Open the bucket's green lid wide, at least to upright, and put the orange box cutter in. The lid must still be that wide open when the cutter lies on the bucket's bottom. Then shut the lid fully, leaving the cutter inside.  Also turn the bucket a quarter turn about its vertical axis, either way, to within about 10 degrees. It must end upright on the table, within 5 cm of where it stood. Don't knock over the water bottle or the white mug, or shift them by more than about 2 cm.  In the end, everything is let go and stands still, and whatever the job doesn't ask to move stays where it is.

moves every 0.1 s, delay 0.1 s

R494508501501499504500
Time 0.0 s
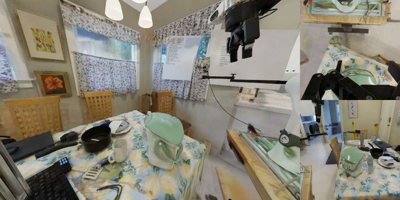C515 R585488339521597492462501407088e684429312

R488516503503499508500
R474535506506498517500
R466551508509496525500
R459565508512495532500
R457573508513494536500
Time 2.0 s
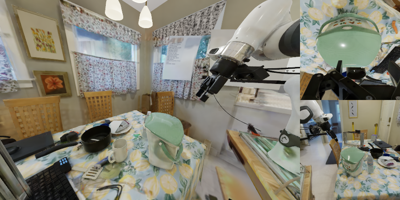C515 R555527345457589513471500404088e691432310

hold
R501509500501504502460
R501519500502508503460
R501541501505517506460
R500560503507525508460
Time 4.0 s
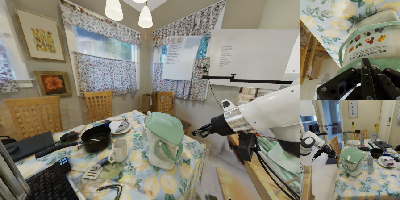C515 R557571347458570557420502440000e647454263

R493502495
R497502498
R500502498
R502502499
R502502499
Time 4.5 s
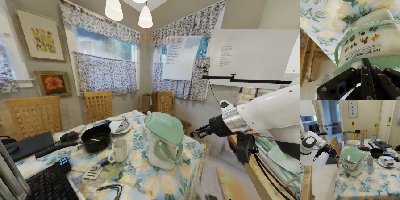C515 R555572346457570557420499440000e645454263

R502501499
R502501499
R502501499
R502501500
R502500500
hold
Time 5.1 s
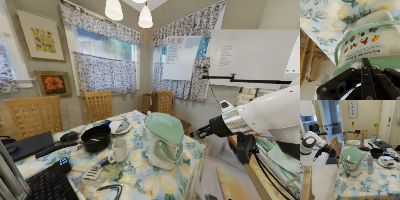C515 R555572345457571556420500440000e645454263

hold
R502500501
hold
hold
hold
hold
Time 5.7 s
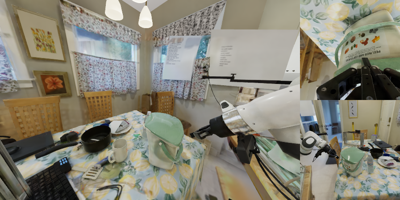C515 R555572345458571556420500440000e644454263

R498508500
R497518500
R494530501
R489537501
R482532504
R476526507503499502500
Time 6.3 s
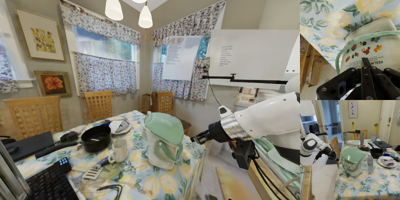C515 R555582346460573555419500441000e636457263

R472516508503499503500
R470510508503499503500
R475502506503498502500
R481497503503498502500
R488491501503498502500
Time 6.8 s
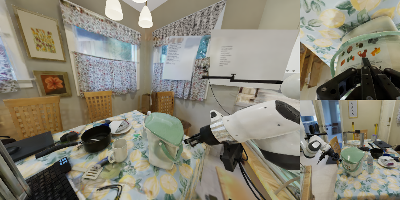C515 R549584348459573556419499441000e629461263

R493486500503498501500
R496480500503498501500
R499476498503498500500
R503473497502498499500
R504470496
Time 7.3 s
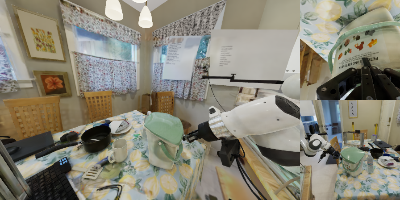C515 R547578348458570557419498442000e633459264

R502465497501497498500
R500463497500497498500
R497460498499492498500
R495458499499488497500
R491457501497484496500
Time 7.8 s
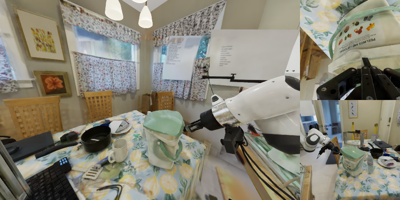C515 R545563349455570556422499438000e643450269

R488457501495481494500
R483459502493479493500
R479462502492478491500
R476465501491478490500
R470465500492478490500
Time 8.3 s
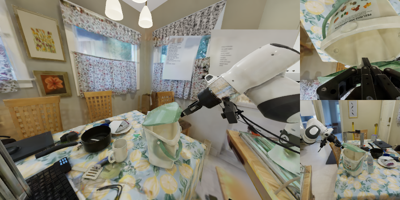C515 R540545353449575542437501422000e651435288

R466466499493478490500
R463466500494478491500
R462468500495479491500
R461469500496480492500
R459471500496482493500
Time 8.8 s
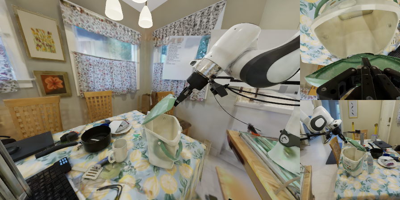C515 R529533357451584523459501409000e655426312

R458471500496484494500
R457473500496487494500
R456474501496489494500
R455475501496492495500
R454475501496493495500
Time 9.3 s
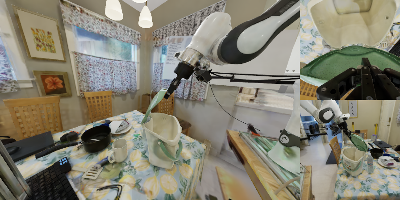C515 R519527359456589515469501405000e650425321

R454476502496495495500
R453477503497496494500
R456479505498497495500
R459480504498498495500
R469485501498499497500
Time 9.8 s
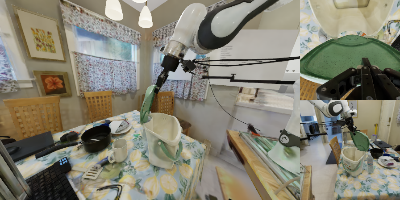C515 R506521363464592511473501404000e640427328

R478488497
R485489494
R490489492
R493488491
R494488491
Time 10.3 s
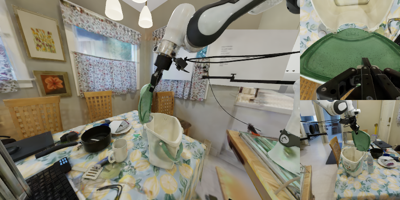C515 R502520363465593510473500404000e636428331

R495490493
R497493496
R499497499
hold
hold
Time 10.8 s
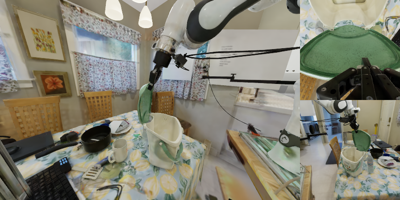C515 R501518361464593510473500404000e637428330

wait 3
R510502494
R519504489
R532512473501497500500
R543518458501494500500
R535528439503488500540
R524536428505481500540
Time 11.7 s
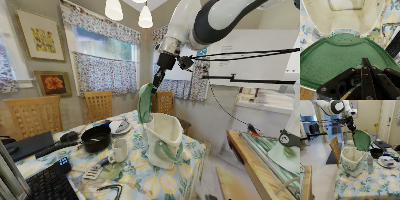C515 R508523351467594508478501403003e639427328

R513542421506477500540
R505546421506475500540
R500550424506475500530
R495554425505476500521
R492563430503478500511
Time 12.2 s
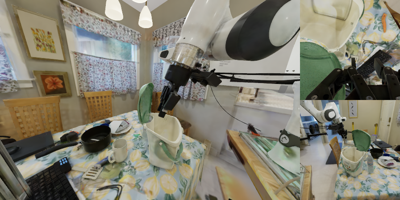C515 R512539322468594507507510401050e636428325

R491571433501481500500
R491582444499485500500
R490589453498489500500e430537512
R488595465497493501500e427544503
R488598474497496501500
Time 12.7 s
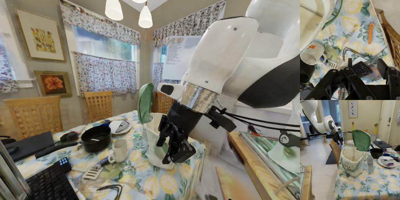C515 R512567303468595505525514404053e618437330

R488595480497497501500
R489590483497498501500
R489572485
R489555487
R490532488
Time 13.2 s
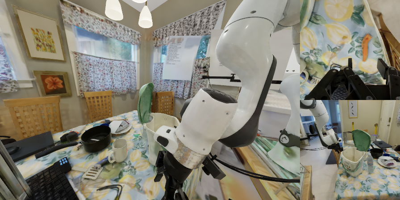C515 R511598300469595504527512404053e599451328

R491515490
R494505492
R496501493
R498501494
R500502495
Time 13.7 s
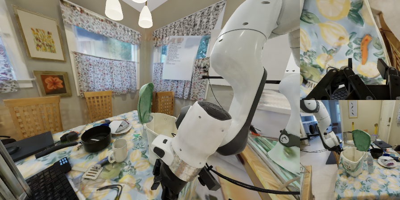C515 R508601298467594503527512404053e595456325

R501502496
R501502498
hold
hold
hold
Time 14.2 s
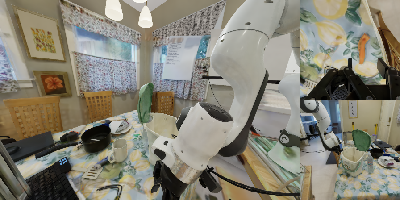C515 R509602297467594502528512405053e594458324

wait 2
R499508500
R498517500
R497529501500501499500
R495538500
R495540499
R494538498
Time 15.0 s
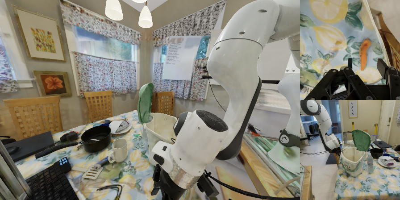C515 R509610298468595502527512404053e591462322

R495533498
R495529498
R495518498
R495510498
R495503498
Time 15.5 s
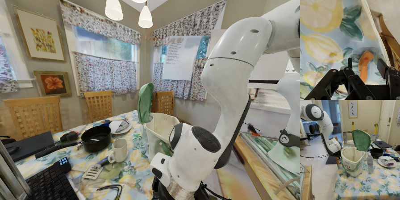C515 R508621298468595502527511404053e586470319

R496500499
R498499500
hold
hold
hold
